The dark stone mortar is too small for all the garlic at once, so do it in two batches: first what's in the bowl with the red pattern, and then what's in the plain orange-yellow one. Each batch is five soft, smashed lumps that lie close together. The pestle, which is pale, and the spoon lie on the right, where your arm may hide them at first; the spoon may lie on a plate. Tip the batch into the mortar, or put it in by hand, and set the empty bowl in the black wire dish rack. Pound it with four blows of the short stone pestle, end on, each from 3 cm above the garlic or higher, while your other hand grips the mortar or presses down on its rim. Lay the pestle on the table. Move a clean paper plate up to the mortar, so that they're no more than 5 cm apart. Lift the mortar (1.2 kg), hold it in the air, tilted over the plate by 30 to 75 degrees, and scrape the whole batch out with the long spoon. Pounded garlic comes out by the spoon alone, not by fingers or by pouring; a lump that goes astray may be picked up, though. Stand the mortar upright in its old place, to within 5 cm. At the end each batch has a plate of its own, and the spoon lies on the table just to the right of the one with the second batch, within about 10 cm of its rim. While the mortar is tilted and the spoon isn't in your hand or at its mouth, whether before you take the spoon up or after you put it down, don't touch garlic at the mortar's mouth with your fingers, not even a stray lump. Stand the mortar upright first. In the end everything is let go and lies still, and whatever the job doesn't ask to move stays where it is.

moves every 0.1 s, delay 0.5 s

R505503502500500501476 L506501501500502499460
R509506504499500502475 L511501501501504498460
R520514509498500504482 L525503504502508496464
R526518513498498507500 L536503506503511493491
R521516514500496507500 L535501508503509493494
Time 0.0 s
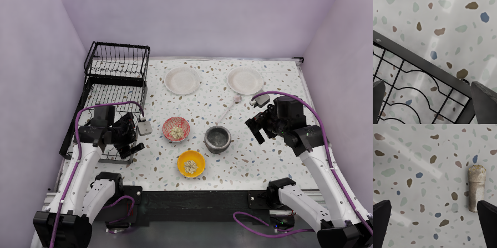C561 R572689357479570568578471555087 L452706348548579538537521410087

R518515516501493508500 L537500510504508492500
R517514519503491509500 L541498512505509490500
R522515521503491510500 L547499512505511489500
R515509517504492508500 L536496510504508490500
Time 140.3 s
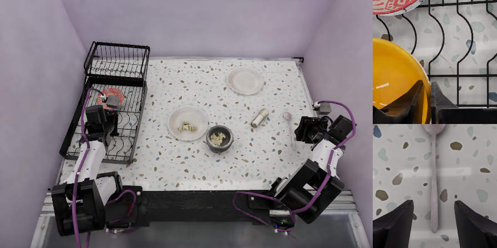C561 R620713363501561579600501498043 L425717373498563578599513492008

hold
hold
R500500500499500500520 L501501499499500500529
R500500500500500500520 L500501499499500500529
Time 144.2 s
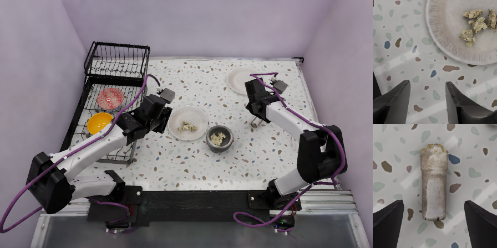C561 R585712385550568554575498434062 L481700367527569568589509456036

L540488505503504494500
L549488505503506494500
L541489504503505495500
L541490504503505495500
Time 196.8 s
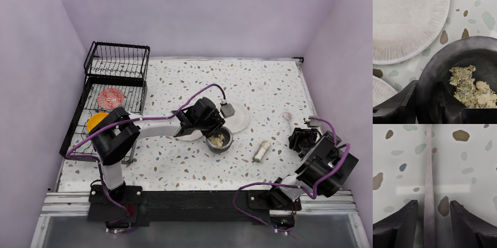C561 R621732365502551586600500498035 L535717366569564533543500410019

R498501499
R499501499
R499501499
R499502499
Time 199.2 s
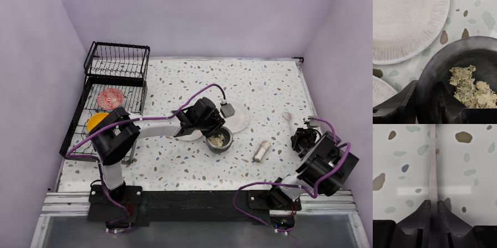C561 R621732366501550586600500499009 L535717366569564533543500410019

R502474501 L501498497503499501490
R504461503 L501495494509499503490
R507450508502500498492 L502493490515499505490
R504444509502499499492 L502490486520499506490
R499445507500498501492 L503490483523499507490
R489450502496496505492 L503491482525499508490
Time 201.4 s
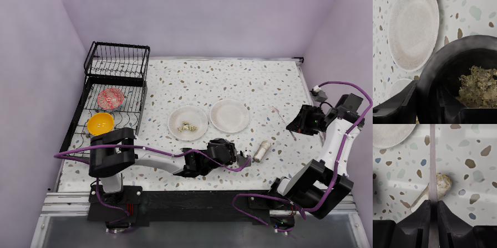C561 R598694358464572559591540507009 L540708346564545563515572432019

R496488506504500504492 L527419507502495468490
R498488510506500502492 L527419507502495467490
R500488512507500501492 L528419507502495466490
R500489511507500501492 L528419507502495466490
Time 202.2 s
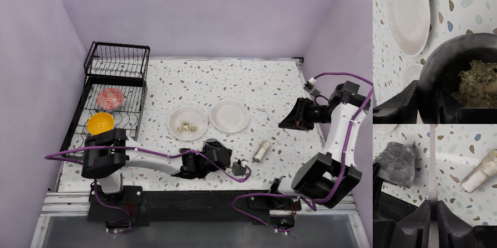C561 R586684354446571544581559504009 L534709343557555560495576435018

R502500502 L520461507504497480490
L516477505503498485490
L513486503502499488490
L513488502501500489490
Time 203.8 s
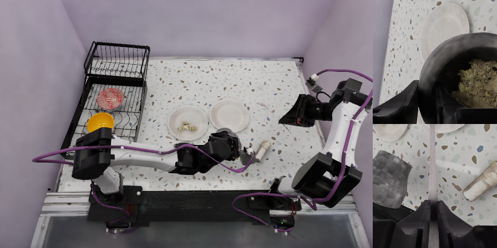C561 R586682357445569548580559507009 L540689345566538564518576437017

L505494500500501495490
L505494499500501495490
L505493499501501495490
L505493499501500495490
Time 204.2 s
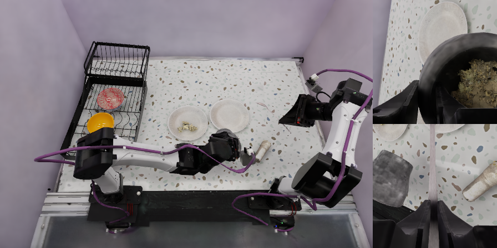C561 R586682357445569548580559508009 L540690345566539564517576437017

L504493499501500495490
L504493500501500495490
L504493500501500495490
L505492500501500495490
L505490500501500495490
L506489500501500495490
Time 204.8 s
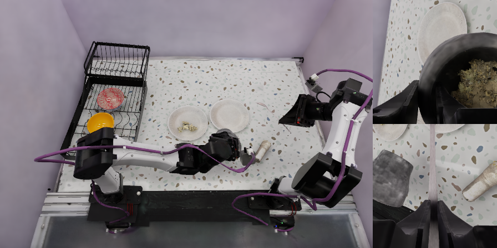C561 R586682357445569548580559508009 L540690345566539564517576437017

L506489500501500495490
L507489504501501495490
L508488508502501495490
L511486519503502495490
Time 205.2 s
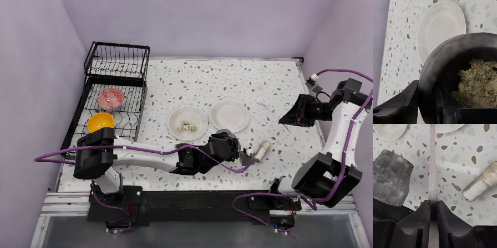C561 R586682357445569548580559508009 L540691345566539564516576437017

L514483531504503495490
L518481543506503495490
L521478548507504495490
L523475536507505493490
L528467535508507491490
L533459535509509488490
L534456531508509487490
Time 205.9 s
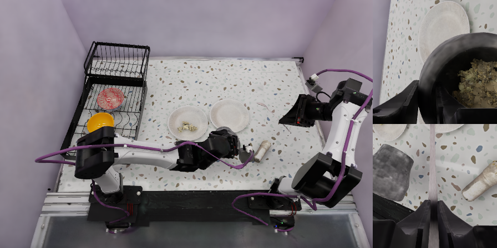C561 R586682357445569548580559508009 L540692350566540563515576437017

L534454537509509486490
L531454541510508487490
L530457536510508488490
L531457539511508488490
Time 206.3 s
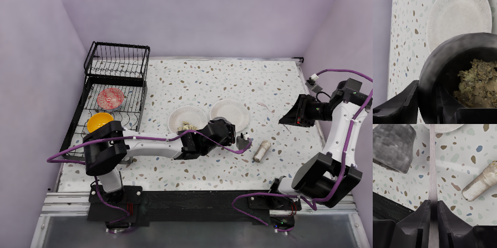C561 R586682357445569548580559508009 L540696363564543564508579439017

L531455541511509488490
L531454534511509487490
L531451538512510487490
L530449541513510487490
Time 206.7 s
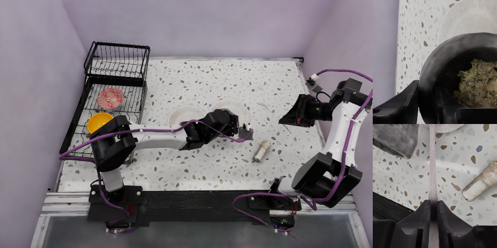C561 R586682357445569548580559507009 L544695372567541562507580440017

L530448536513510486490
L531448540514510486490
L530449541514510486490
L530448535514510486490
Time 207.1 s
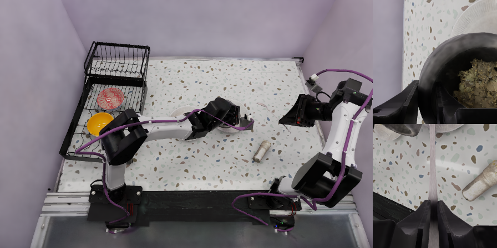C561 R586682356445569547580559507009 L547696383568541561504581441017

R497500499 L530449537515510486490
R495500499 L528450538516510486490
R487501500 L528456534515510486490
R481501501 L526461529515510485490
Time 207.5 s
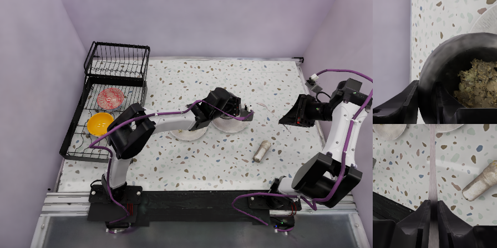C561 R586682356445569547580559507009 L550697394570539560502582443017

R477503505501502500492 L522456518514509485490
R477506509502504501492 L521449510514508485490
R482508516503505501492 L522439506514508484490
R482506519503505503492 L523432505515508483490
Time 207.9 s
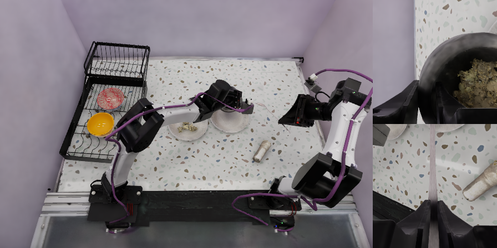C561 R585682356445569547580559508009 L553700404571539558499584445017

R483504519503504504492 L522432505515507483490
R489502515503503504492 L522433505514507483490
R493501513503503503492 L520435505514506484490
R495501513503503502492 L517440506513504484490
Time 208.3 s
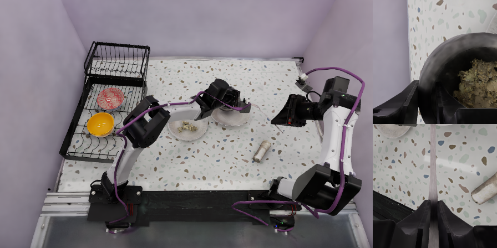C561 R579682357446570546582557510009 L553707409571540557497583445017

R494502513503503502492 L513449504511503486490
R494504513503503502492 L508459504510501488490
R496505514503503501492 L505465503509500489490
R497505514504503501492 L504466504508500489490
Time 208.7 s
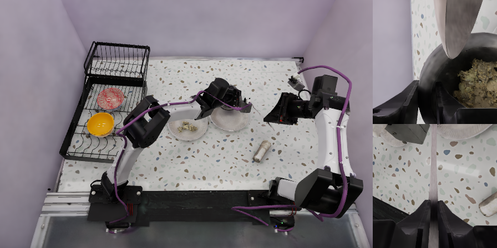C561 R574684360445569548581558509009 L555704409574538556497584446017

R498504513503503501492 L504466505508500489490
R500503510503502501492 L504466504508500489490
R501502508502502500492 L504466504508500489490
R501503507 L504467504508499490490
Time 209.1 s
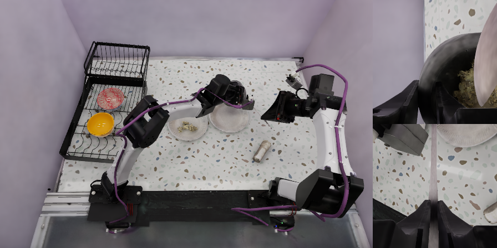C561 R572684362444567549580559510009 L558699409577533554498586449017

R501503507 L504467505508499489490
R501503507 L504467505508499490490
R502503506 L504467504508499490490
R501503504 L504467504508499490490
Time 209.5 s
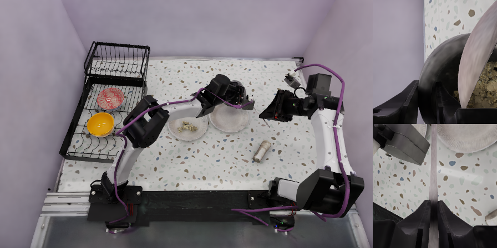C561 R571684364444566550580560510009 L558699409577533554498586449017

R501502502 L504469504508500490490
L505473504508500490490
L505477504507500491490
L505481505507500492490
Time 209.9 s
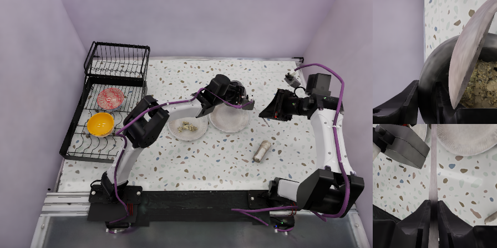C561 R571684365445566551580559510009 L558699409577533554498586449017

L506483505506500492490
L506483505507500492490
R499503502 L506482505507500492490
R498505505501500501492 L506482505507500492490
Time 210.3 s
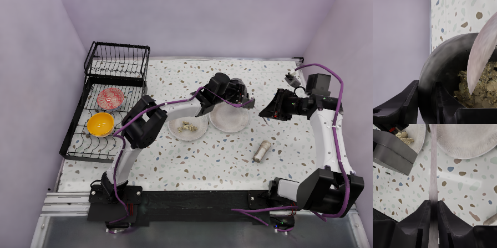C561 R571685366445565552580559510009 L558695409578531554500587450017

R496509513 L506482505507500492490
R495510521502501501492 L506482505507500492490
R494509530503501501492 L506482505507500492490
R494507535504501500492 L506482505507500491490
R496505536504501500492 L506482505507500491490
R498503536503501500492 L506482505507500491490
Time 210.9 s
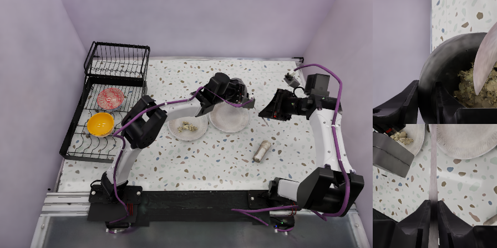C561 R571686366445566552580560509009 L558695409578531554500587450017

R500499535502501499492 L506481505507500491490
R501493535503500499492 L506479505507500491490
R501488531502499498492 L507478505507500491490
R502489525499498497492 L507477506507500491490
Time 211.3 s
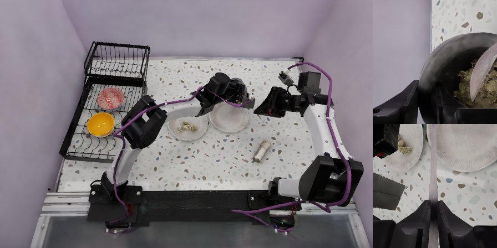C561 R568691373444565551579561509009 L558695409578531554500587450017

R504491519496498496492 L507476505507500491490
R505494515494498495492 L508476504507501490490
R507496510492497494492 L510476502507502490490
R507498506491496493492 L512476500507502490490
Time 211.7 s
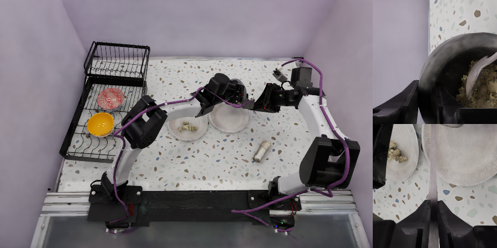C561 R567696381443567547578562507009 L557696409577532555500587450017

R507498504490494492492 L512475500507502490490
R508499501490493491492 L512474500508502490490
R508499498490492492492 L512473500508502490490
R508499495490491492492 L512471500508502489490
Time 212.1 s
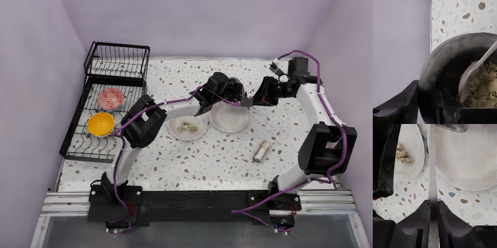C561 R565694385440569540577563505009 L555696411576532557501587450017

R506499491489491493492 L511470501508502489490
R505499488489491493492 L509469503508501489490
R502500483490492494492 L508467505509501489490
R501500479491492494492 L507466507509500488490
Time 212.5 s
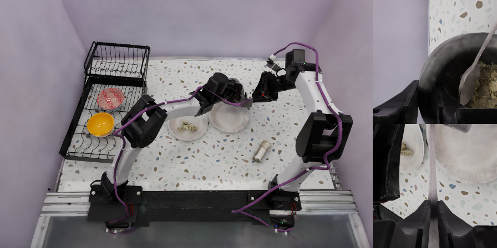C561 R565693387440575530579562502009 L555697411576533556500586450017

R499500474492494496492 L506464509510499488490
R498498473494495497492 L505464511510498488490
R499496473496496498492 L503464513511497488490
R498495468496497498492 L502463514511497487490
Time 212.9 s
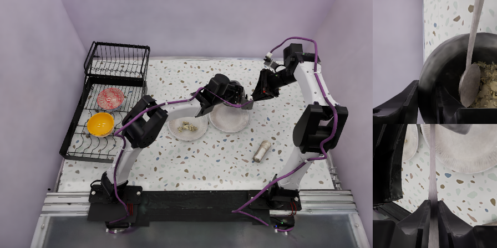C561 R567693387442579519581558502009 L556699409577535554498586448017

R499491465497497499492 L502463514511497487490
R500489463498498499492 L503463513511497488490
R502487463 L504463512511497488490
R503486462499500500492 L504463512511497488490
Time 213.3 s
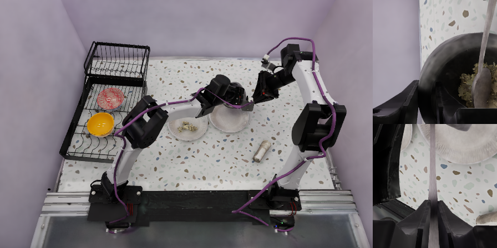C561 R566694384444582514583556503010 L558699407578536552496585447017

R510485464502501501492 L504463511511498488490
R514484467504502501492 L505463510511498488490
R515483473506503502492 L506464509510499488490
R514484478506502503492 L507464508510500488490
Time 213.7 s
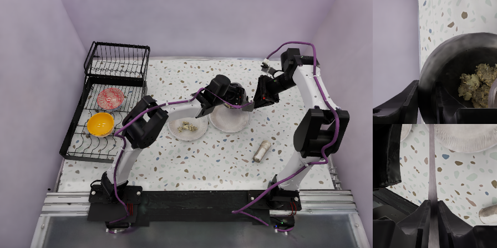C561 R566693378444582513583556504010 L558699407578536551496585447017

R510487481505501503492 L507464508510500488490
R508488483504500504492 L508464508510500488490
R505489484503500504492 L508464508510500488490
R504488485503500504492 L508464507510500488490
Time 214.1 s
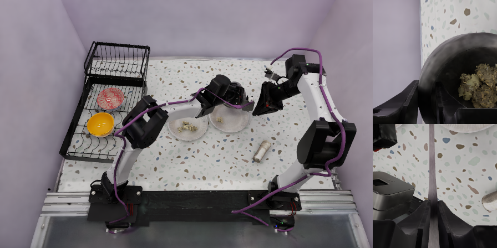C561 R568691369445582515583555503010 L557699408577535553497585448017

R503488484503500505492 L508465507510500488490
R503488484504500505492 L508464507510501488490
R503489485503500505492 L508465507510501488490
R500489487502499504492 L508465507510501488490
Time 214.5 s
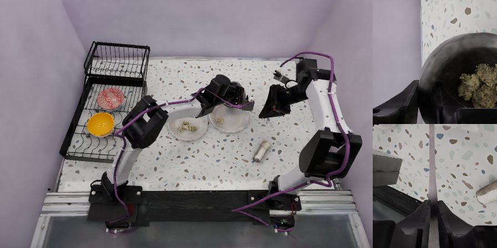C561 R572690366446581521584555503010 L557699408577535554497585448017

R497490489501498504492 L509465506510501488490
R496491490501498504492 L509465505510501488490
R496491490501498504492 L510465505510501488490
R496491490501499503492 L510465505510500488490
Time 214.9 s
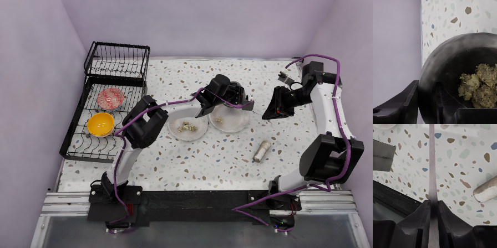C561 R575689364446580525583556502010 L557699408577535554497585448017

R496491490500499503492 L510465505510500488490
R497492491 L510465505510500488490
R498495494 L509465505510500488490
R499498497 L509465505510500488490
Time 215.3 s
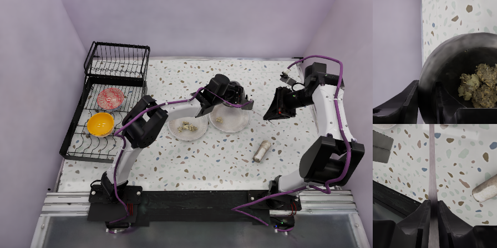C561 R575688364445579526583556503009 L556699409576535554497585448017

L509465505510500488490
L509465505510500488490
L508465506510500488490
L508465506510500488490
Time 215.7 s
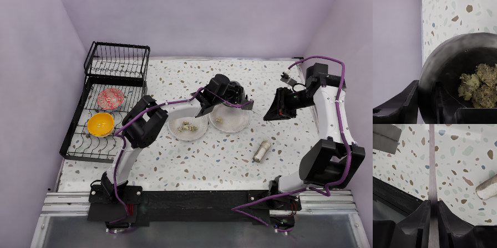C561 R575687362443578526582558504009 L556699409576535554497585448017

L508465507510500488490
L508465506510500487490
L508465507509500487490
R501500502502501501492 L508466507509500488490
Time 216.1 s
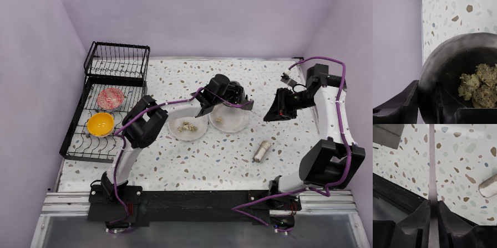C561 R574686361443578525581558504009 L556699409576535554497585448017

R501500502503501503492 L508466506509500488490
R500500505506503506492 L508467506509500488490
R499500508509504508492 L508467506509500488490
R497500512509503507492 L507467506509500488490
R495498515508502505492 L507467506509500488490
R494498517506501503492 L508467506509500488490
R493500515504501503492 L508467506509500488490
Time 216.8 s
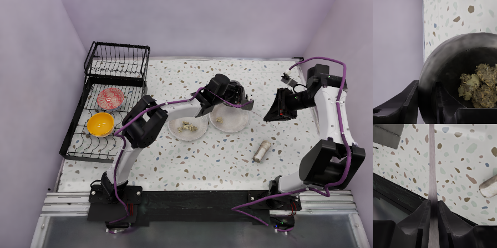C561 R574686361441576527580560503009 L556699409577535554498586449017

R494501514503502503492 L508467506509500488490
R492502514502501503492 L507468506509500488490
R493502511 L507468506509500488490
R494502509 L507468506509500488490
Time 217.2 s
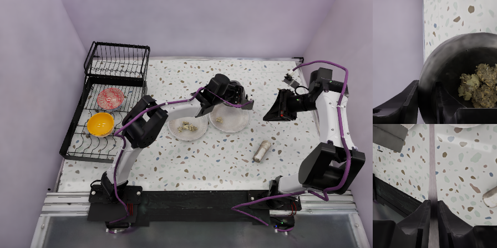C561 R574686363438571533577564506009 L556699409577535554498586449017

R496503507 L508468506509500488490
R497503506 L508468506509500488490
R497503505 L508468506509500488490
R497504505 L508468506509500488490
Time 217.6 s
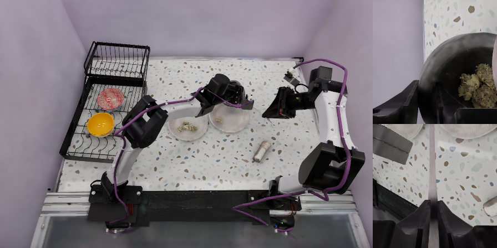C561 R573686365438570536576564507009 L557698409577535554498586449017

R497504505 L508468506509500488490
R498504503 L508468506509500488490
R499502502 L507467506509500488490
L507467506510500489490
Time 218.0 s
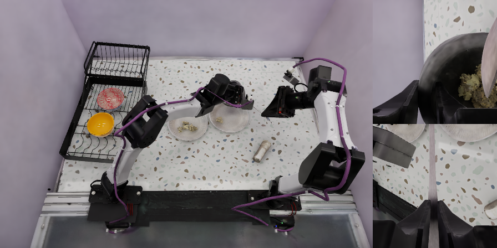C561 R573685366438569537576564507009 L557698409577535554498586449017

L508468506510500489490
L507468506510500489490
L507467506510500489490
R500502503 L507468507510500489490
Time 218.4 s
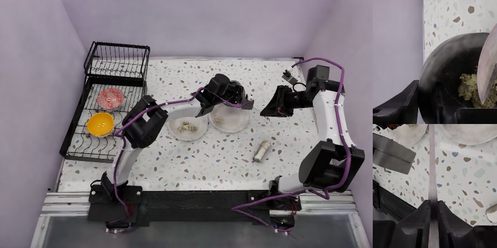C561 R572686367437569536575565507009 L557699409577535554498586448017

R501503507 L507468506510500489490
R500506516501501500492 L507468507510500489490
R500508525 L507467506510500489490
R498508533504501500492 L507468506510500489490
R498507537504501500492 L507468506510500489490
R498504539505501499492 L507468506510500489490
R499500540506501498492 L507468506510500489490
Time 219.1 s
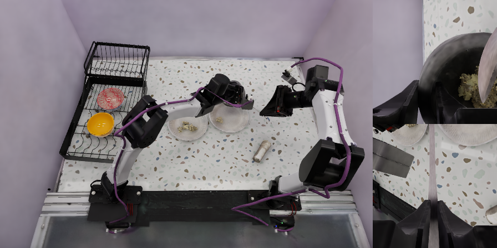C561 R572688368437569535575566506009 L557699409577535554498585448017

R500498538506501497492 L507468506510500489490
R502499535504501496492 L507468507510500489490
R502501527500501495492 L507468507509500488490
R503503520497500494492 L507468506509500488490
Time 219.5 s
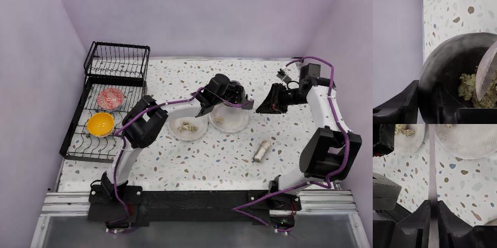C561 R570693375435568534574567505009 L557699409577535554498585448017

R503503513494499492492 L508468506509500488490
R506505509492498490492 L509468504509501488490
R507505504490497488492 L511468502509501488490
R508506500490495487492 L511468502509501488490
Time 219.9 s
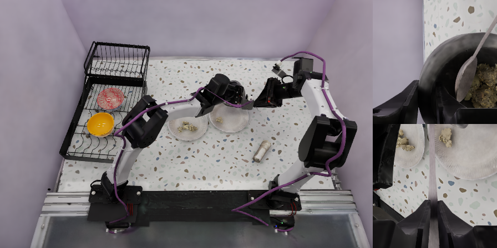C561 R568695384434568533573568505009 L557698409577535554498586449017

R509506495490493487492 L511468502509501488490
R509508491489491487492 L511468502509501488490
R508509484489492487492 L511467503509501488490
R507509478489492488492 L511466503509501487490
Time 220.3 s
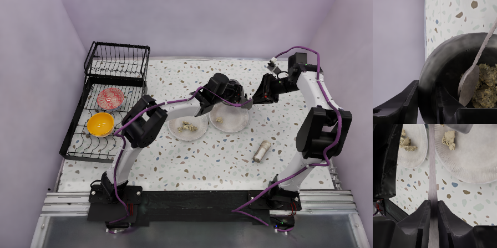C561 R566696387433570526573568503009 L555698410576535556498586449017

R506509473490493489492 L511465504510501487490
R506506471491494491492 L509464506510501487490
R505504470492496492492 L507463509510500486490
R505502467493496493492 L506463511510499486490
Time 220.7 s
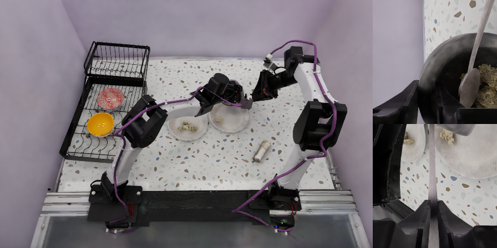C561 R566695388436574518576565503009 L555699410575536555497586448017

R505499463494497493492 L505463512511498486490
R506495461496498494492 L504463512511498487490
R506491461498499494492 L504463512511498487490
R507489462499499495492 L505463512511498487490
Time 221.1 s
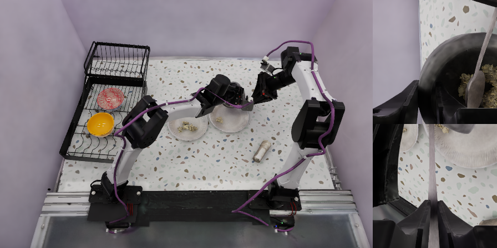C561 R566696385438578511579562503010 L557700408577537553496585448017

R513487464502501496492 L506463510511498487490
R518488467504502497492 L506463510511499487490
R518489472505502497492 L506465509511499488490
R520489479506503498492 L506466509510499488490
